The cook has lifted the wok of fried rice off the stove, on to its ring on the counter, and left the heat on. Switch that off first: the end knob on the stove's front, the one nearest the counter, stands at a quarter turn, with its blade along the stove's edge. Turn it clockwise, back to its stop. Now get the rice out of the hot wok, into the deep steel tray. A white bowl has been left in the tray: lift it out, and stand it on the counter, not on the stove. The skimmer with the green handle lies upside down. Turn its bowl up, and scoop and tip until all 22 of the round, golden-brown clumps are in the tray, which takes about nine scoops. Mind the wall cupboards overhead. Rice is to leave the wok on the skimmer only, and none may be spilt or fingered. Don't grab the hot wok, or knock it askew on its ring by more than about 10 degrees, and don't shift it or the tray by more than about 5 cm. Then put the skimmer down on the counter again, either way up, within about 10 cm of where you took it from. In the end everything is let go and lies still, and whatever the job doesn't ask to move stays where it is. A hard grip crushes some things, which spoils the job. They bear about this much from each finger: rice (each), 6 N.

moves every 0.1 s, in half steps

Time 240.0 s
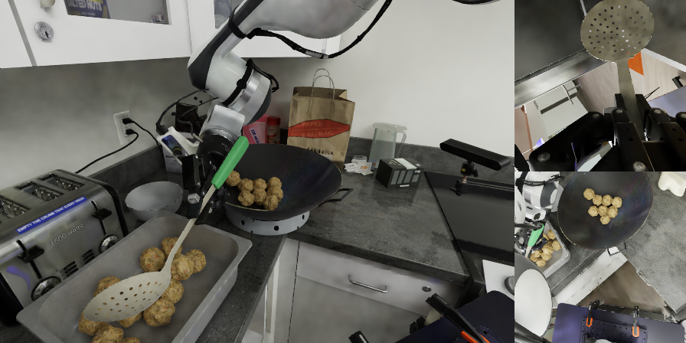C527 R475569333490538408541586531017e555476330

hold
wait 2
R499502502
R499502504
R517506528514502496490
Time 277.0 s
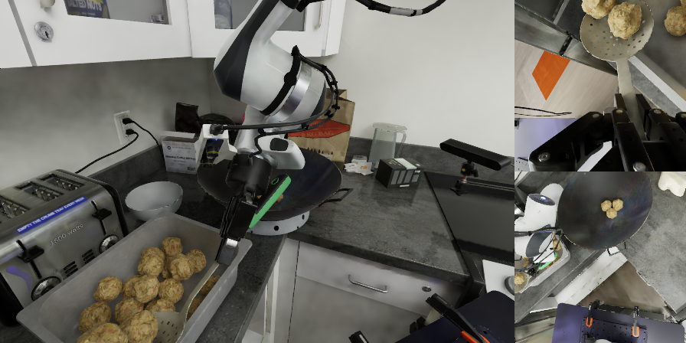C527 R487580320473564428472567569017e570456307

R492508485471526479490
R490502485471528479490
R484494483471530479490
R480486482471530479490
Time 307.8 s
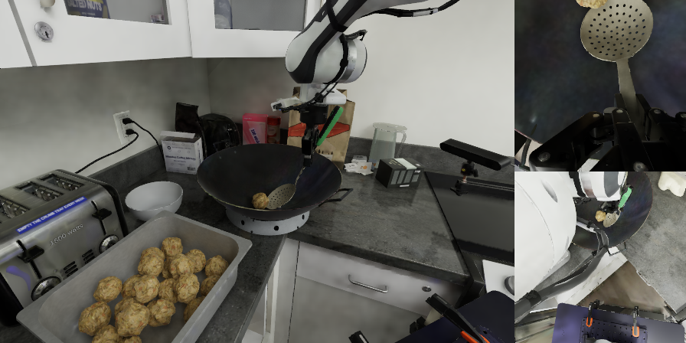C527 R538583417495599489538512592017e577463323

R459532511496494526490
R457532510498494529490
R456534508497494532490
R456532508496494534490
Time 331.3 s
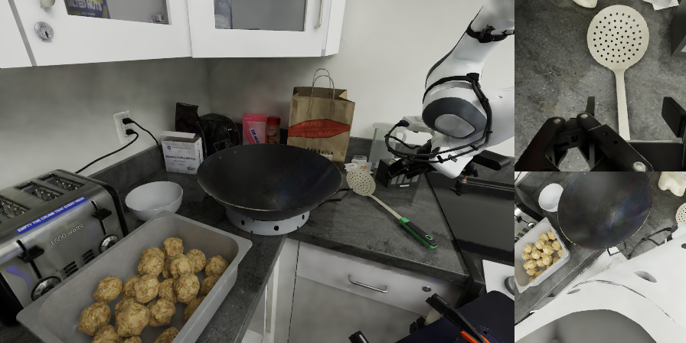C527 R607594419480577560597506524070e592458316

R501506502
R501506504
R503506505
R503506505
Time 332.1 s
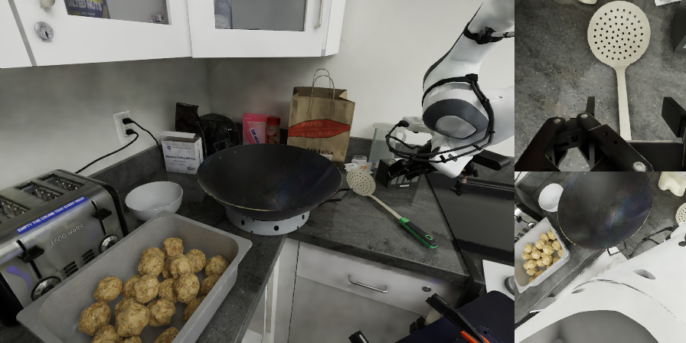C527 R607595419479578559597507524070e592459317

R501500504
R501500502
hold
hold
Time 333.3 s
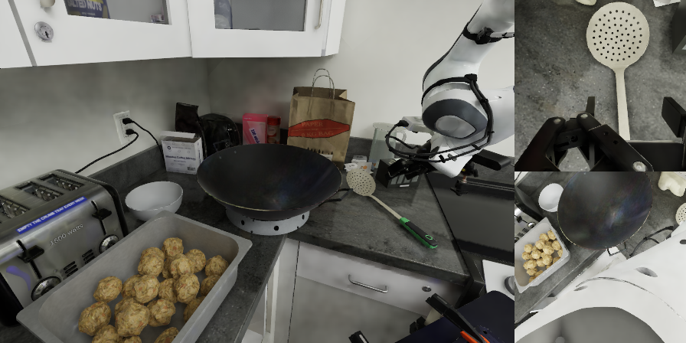C527 R608595420480578559597507524070e592459317

hold
hold
hold
hold
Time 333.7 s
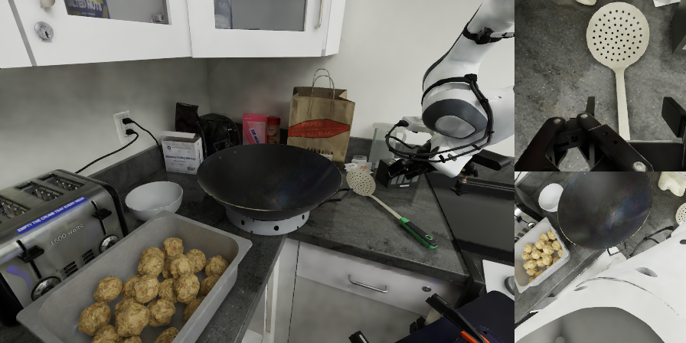C527 R608595420480578559597507524070e592459317

done
